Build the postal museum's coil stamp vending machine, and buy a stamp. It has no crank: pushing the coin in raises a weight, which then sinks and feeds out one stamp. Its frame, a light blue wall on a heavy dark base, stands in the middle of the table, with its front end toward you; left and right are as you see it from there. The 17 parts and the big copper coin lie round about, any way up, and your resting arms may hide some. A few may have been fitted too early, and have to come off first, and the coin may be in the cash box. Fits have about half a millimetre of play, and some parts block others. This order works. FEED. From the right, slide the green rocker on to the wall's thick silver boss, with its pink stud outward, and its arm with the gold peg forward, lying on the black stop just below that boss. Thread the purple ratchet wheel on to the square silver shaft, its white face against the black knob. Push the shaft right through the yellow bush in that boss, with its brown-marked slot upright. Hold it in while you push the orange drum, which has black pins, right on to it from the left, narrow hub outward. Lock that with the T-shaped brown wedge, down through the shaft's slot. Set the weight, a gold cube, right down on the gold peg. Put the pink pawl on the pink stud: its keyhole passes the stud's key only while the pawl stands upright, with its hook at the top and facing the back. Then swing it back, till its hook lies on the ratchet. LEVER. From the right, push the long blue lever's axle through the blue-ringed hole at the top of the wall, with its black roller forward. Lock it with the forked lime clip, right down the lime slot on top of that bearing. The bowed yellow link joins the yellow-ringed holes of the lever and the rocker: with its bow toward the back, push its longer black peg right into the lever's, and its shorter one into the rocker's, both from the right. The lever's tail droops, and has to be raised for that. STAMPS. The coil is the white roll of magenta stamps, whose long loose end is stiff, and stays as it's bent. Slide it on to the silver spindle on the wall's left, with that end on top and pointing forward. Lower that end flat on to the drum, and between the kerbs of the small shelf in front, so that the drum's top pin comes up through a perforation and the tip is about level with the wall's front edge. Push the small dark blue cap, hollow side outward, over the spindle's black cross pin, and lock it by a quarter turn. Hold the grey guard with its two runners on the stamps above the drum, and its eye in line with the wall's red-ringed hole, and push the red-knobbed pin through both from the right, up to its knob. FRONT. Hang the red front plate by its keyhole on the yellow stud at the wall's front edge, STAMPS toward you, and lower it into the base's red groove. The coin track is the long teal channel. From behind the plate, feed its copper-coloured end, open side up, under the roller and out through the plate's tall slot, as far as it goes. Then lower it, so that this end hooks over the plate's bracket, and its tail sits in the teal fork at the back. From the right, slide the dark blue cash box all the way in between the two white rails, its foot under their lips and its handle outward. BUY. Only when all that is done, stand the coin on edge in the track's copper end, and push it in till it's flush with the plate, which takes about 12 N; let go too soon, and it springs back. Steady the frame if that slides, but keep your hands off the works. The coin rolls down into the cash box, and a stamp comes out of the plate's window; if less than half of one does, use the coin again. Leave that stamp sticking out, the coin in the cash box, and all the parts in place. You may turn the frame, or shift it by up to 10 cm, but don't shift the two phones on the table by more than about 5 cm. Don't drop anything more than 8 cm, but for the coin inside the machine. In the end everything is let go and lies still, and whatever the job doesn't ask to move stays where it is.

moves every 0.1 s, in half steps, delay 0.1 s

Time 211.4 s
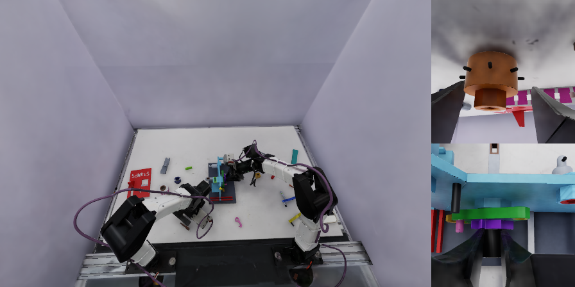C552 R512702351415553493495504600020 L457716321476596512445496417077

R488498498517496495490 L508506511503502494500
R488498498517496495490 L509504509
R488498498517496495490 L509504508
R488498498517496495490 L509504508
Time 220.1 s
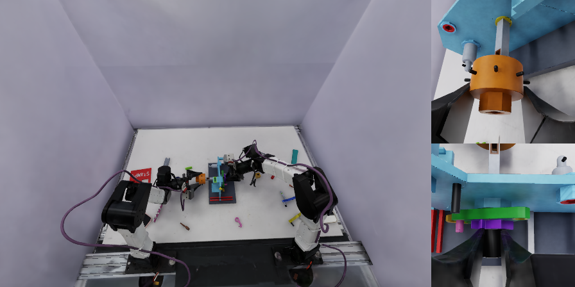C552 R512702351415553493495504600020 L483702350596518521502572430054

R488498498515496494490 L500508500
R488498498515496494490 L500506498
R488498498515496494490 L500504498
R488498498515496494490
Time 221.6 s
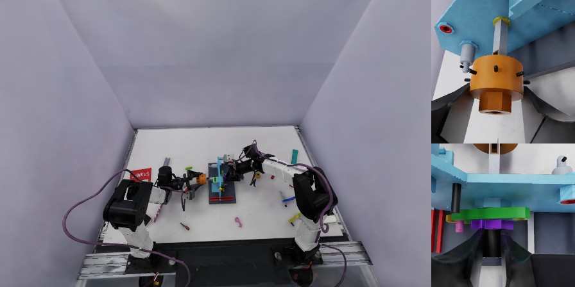C552 R512702351415553493495504600020 L484703350596518521502572430054

R488498498515496494490 L496502499
R488498498515496494490
R488498498515496494490
R488498498515496494490
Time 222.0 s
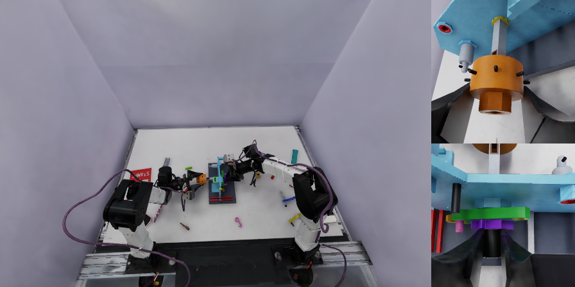C552 R512702351415553493495504600020 L484703350596519521502571430054

R488498498515496494490
R488498498515496494490 L502500502
R488498498515496494490 L504500503
R488498498517496495490 L506500503
R488498498515496494490 L508500503
R488498498515496494490 L510500502498500498490
R488498498515496494490 L512500502
R488498498515496494490 L512500502
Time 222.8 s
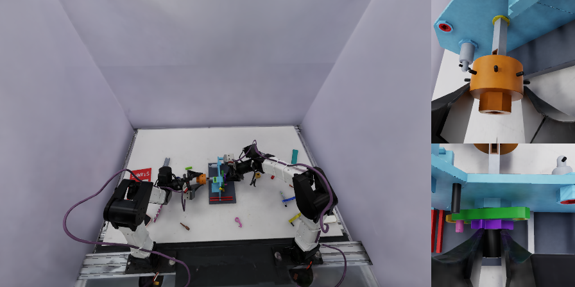C552 R512702351415553493495504600020 L483703350596518522502571430054

R488498498515496494490 L512500502
R488498498515496494490 L512500502
R488498498515496494490 L512500502
R488498498515496494490 L510500502
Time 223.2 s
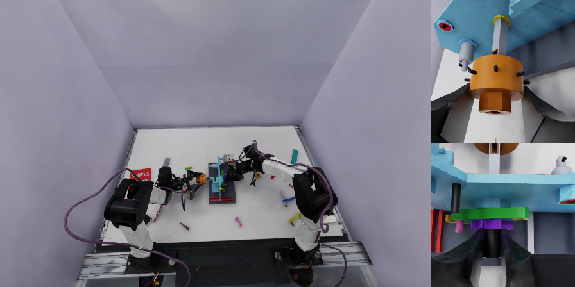C552 R512702351415553493495504600020 L483703350596518522503571429054

R488498498515496494490 L512498502
R488498498515496494490 L510498502
R488498498515496494490 L510498502
R488498498515496494490 L506500501
R488498498515496494490 L502500500
R488498498515496494490 L498500500
R488498498515496494490 L496500499
R488498498515496494490 L496498499
R488498498515496494490 L498498498
R488498498515496494490 L499498496
R488498498515496494490 L499498496
R488498498515496494490 L499498496
R488498498515496494490 L499498496
R488498498515496494490 L499498496
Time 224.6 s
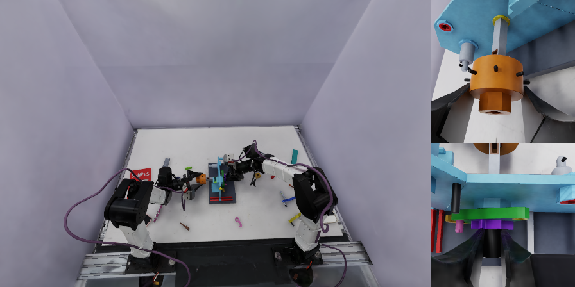C552 R512702351415553493495504600020 L483703350596518522502571430054

R488498498515496494490
R488498498515496494490 L500496498
R488498498515496494490 L502496498
R488498498515496494490 L502496498
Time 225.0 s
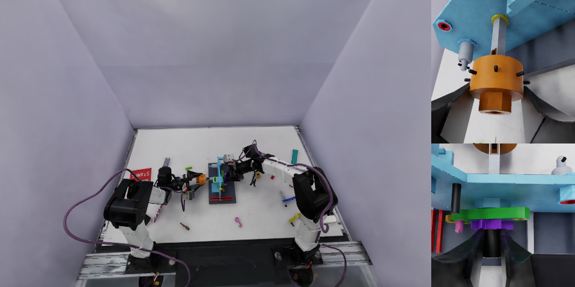C552 R512702351415553493495504600020 L483704350596518521502571430054

R488498498515496494490 L502496500
R488498498515496494490 L502496500
R488498498515496494490 L502496500
R488498498515496494490 L502496500
R488498498515496494490 L502496500
R488498498515496494490 L502496500
R488498498515496494490 L502496500
R488498498515496494490 L502496500
R488498498515496494490 L502496500
R488498498515496494490 L502496500
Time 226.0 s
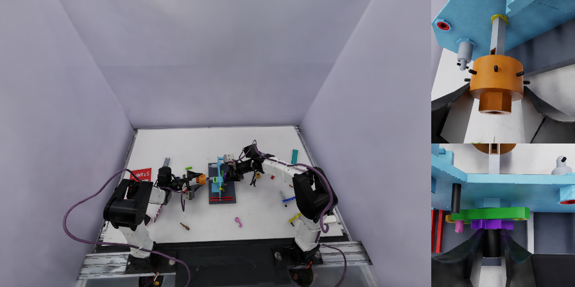C552 R512702351415553493495504600020 L483704350596518521502570429054

R488498498515496494490 L502496502
R488498498515496494490 L502496502
R488498498515496494490 L499496504
R488498498515496494490 L499496504
R488498498515496494490 L499496504
R488498498515496494490 L502496502
R488498498515496494490 L499496504
R488498498515496494490 L499494504
R488498498515496494490 L499494504
R488498498515496494490 L499496504
R488498498515496494490
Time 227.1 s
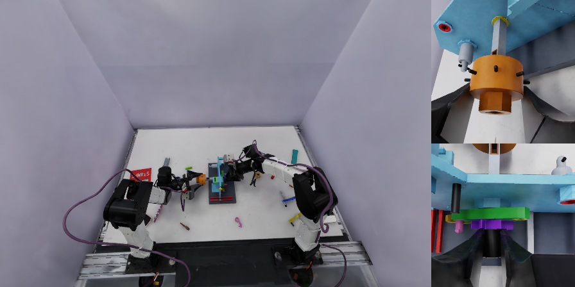C552 R512702351415553493495504600020 L483703350596518521502571429054

R488498498515496494490
R488498498515496494490
R488498498515496494490
R488498498515496494490
R488498498515496494490
R488498498515496494490 L502500500
R488498498515496494490 L506500501
R488498498515496494490 L508500501
R488498498515496494490 L508500501502498502490
R488498498515496494490 L510500504
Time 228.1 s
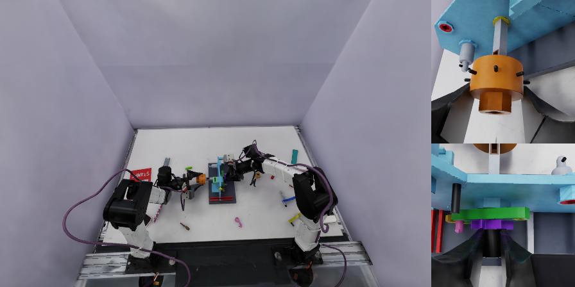C552 R512702351415553493495504600020 L483703350596518521502570429054

R488498498515496494490 L512500504
R488498498515496494490 L512500504
R488498498515496494490 L508500503
R488498498515496494490 L508498503
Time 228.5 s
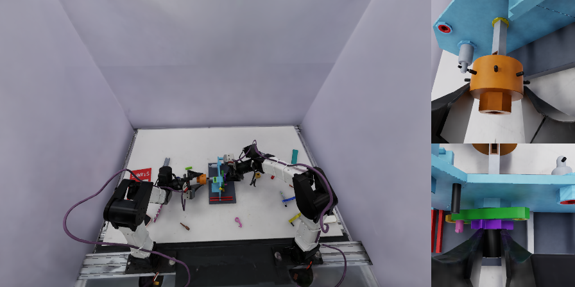C552 R512702351415553493495504600020 L484703350596518521502570429054

R488498498515496494490 L506498503
R488498498515496494490 L506498503
R488498498515496494490 L506498503
R488498498515496494490 L504498503
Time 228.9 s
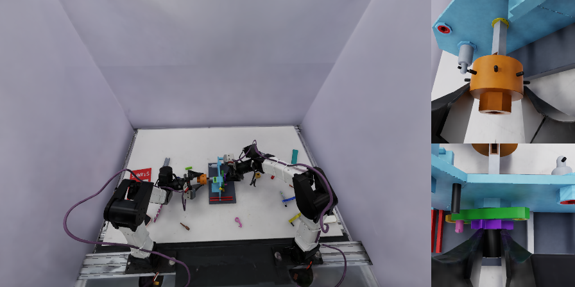C552 R512702351415553493495504600020 L484703350596519521502570429054

R488498498515496494490
R488498498515496494490
R488498498515496494490
R488498498515496494490
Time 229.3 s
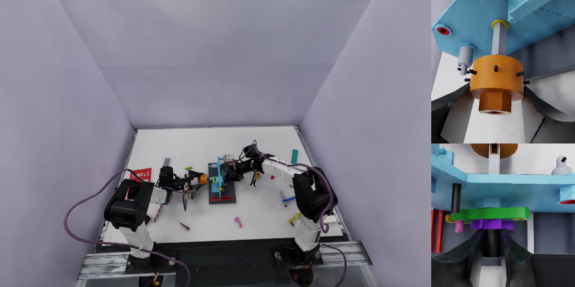C552 R512702351415553493495504600020 L485703350596519521502570429054

R488498498515496494490 L504498503
R488498498515496494490 L510498502
R488498498515496494490 L512498502
R488498498515496494490 L516498503
R488498498515496494490 L518498503
R488498498515496494490 L516498503
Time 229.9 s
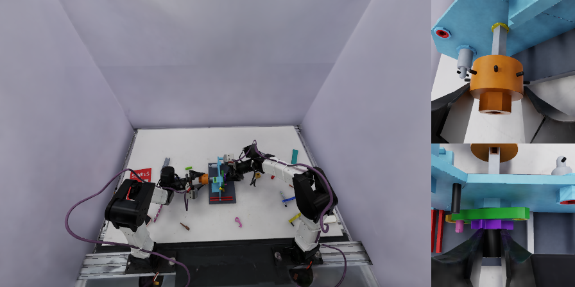C552 R512702351415553493495504600020 L487703350596519522502570429054

R488498498515496494490 L518498503
R488498498515496494490 L520500503
R488498498515496494490 L518498503
R488498498515496494490 L520498503505504497490
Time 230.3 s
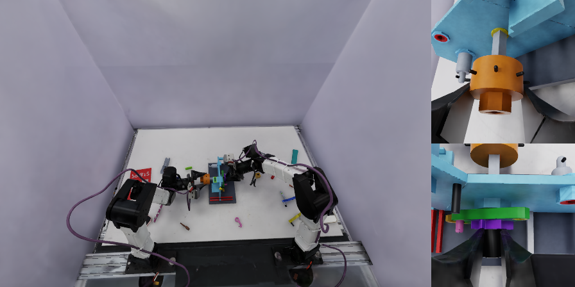C552 R512702351415553493495504600020 L489703350595520522502570428054

R488498498515496494490 L522498503507504497490
R488498498515496494490 L524498504507504497490
R488498498515496494490 L526498504507504497490
R488498498515496494490 L530498505506504499490
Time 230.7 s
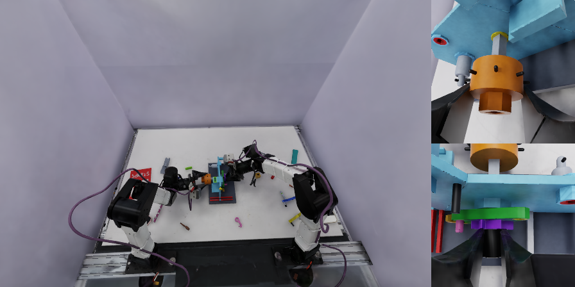C552 R512702351415553493494503600020 L490703350595520523503569428054

R488498498515496494490 L528498504506504499490
R488498498515496494490 L530498505506504499490
R488498498513496494490 L534498503506504499490
R488498498513498494490 L534498505506506499490
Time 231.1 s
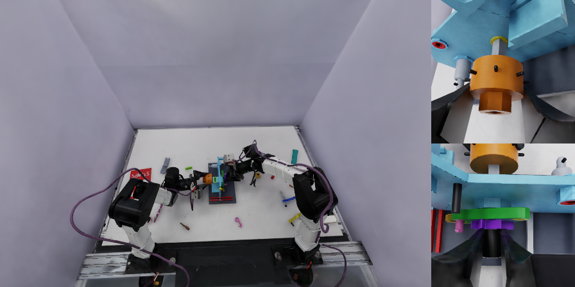C552 R512702351415553493494503600020 L492703350595520523503569428054

R488498498513498494490 L536498506506506499490
R488498498513498494490 L536498504507506497490
R488498498513498494490 L532498505507504497490
R488498498513498494490 L528498504507504497490
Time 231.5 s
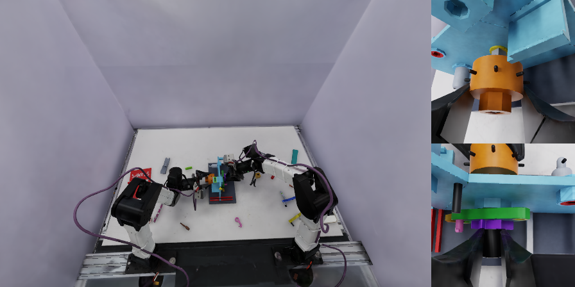C552 R512702351415553493494502600020 L495703350595520523503570428054

R488498498513498494490 L530498505504504499490
R488498498513498494490 L528498504504506499490
R488498498513498494490 L530498505504504499490
R488498498513498494490 L530498503504506499490
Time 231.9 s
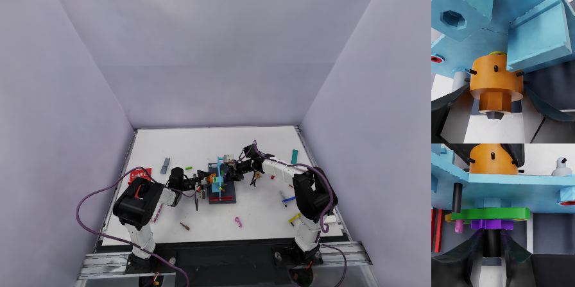C552 R512702351415553493494502600020 L497703350595520523503570428054

R488498498513498494490 L522498503504504499490
R488498498513498494490 L518498503506506499490
R488498498513498494490 L518498503506506499490
R488498498513498494490 L516498503506506499490
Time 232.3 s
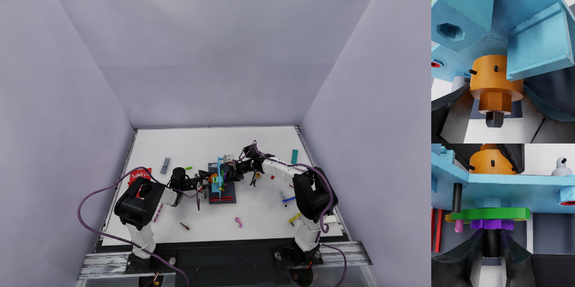C552 R512702351415553493494502600020 L498703350595520523503570428054

R488498496513498494490 L516498503506506499490
R488498498513498494490 L516498503506506499490
R488498498513498494490 L514498502506506499490
R488498498513498494490 L512498502504504499490
R488498498513498494490 L506498503
R488498498513498494490 L506498503
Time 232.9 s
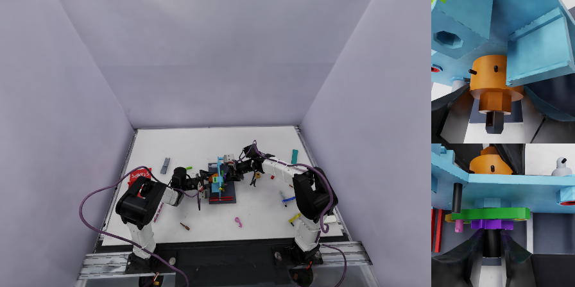C552 R512702351415553493494502600020 L499703351596519522502570429054

R488498498513498494490 L502498502
R488498498513498494490 L500498502500500500490
R488498498513498494490 L500500502500500500524
R488498498513498494490 L500500502500500500524
R488498498513498494490 L500500502500500500521
R488498498513498494490 L495510495
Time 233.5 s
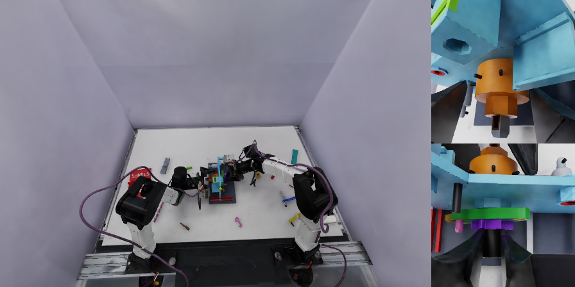C552 R512702351415553493494502600020 L500702351596518522502571430076

R488498498513498494490 L495510493
R488498498513498494490 L495510493
R488498498513498494490 L495510493
R488498498513498494490 L495510493
R488498498513498494490 L495510493
R488498498513498494490 L487510490
R488498498513498494490 L480510485494502501500
R488498498513498494490 L469508481493504503500
R488498498513498494490 L459504477494504501500
